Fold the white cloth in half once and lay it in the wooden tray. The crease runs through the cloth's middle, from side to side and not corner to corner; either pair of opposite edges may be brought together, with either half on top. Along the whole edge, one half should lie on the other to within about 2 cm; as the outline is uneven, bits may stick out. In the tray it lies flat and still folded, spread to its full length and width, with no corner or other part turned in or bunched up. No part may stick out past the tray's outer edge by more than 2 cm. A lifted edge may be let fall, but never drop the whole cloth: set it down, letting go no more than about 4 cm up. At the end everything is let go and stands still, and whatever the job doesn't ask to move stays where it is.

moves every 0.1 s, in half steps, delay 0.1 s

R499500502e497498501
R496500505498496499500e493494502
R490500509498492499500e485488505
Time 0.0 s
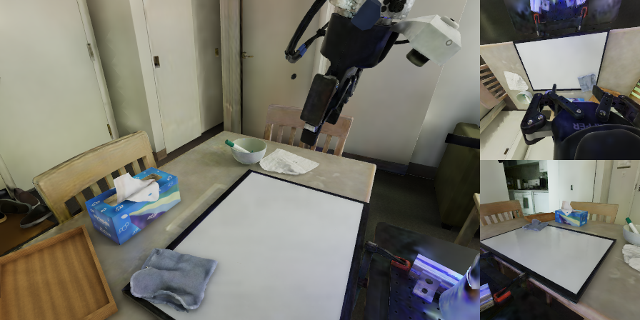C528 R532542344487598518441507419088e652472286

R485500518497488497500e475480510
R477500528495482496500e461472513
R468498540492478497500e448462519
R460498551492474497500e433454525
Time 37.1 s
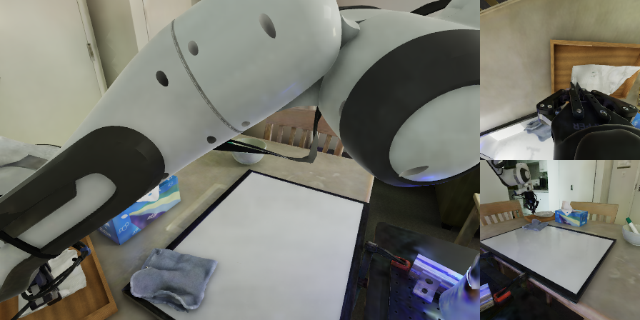C528 R413615322493599513436485576009e532513309

R496526492492496504492
R494524493494496504492
R494522493494496504492
R494522493494496504492
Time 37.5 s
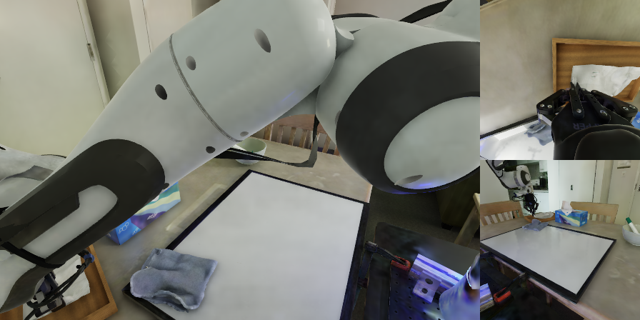C528 R414618321494599512437487576009e532515309

R494522493494494504492
R494518493494494504492
R491512495495494502492
R491508495495494502492
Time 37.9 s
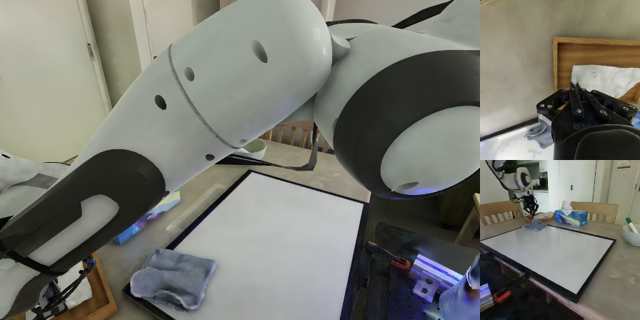C528 R415621321494599512437487576009e531516309

R491504497494494504492
R492502497494494504492
R492502497495494502492
R494502498497496503492
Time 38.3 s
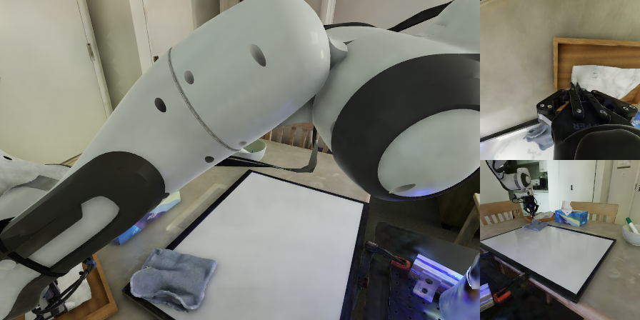C528 R414622321494599511436488576009e531516309

R496500499
R497500497
hold
hold
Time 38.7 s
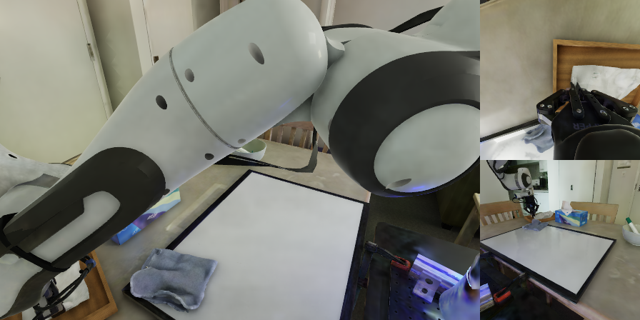C528 R413622320492599509435488575009e531517310

hold
R504502501
R504502501
hold
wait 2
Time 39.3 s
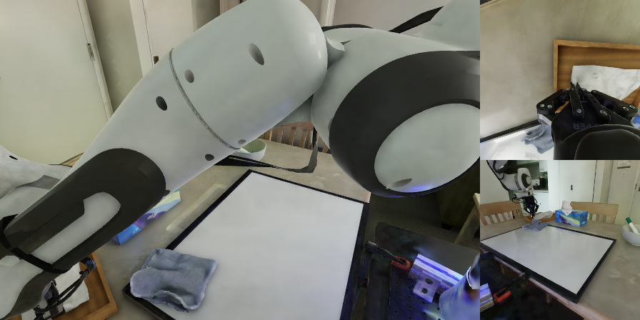C528 R413622320492599509435488575009e531517310

hold
hold
R502498501500500500527
R502498501500500500527
R502498501500500500526
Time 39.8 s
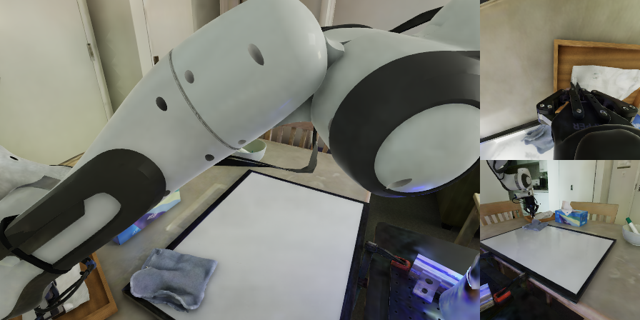C528 R413622320492599509435488575013e531517310

R502496501500500500518
R502496501500500500509
R502496501
R502496501
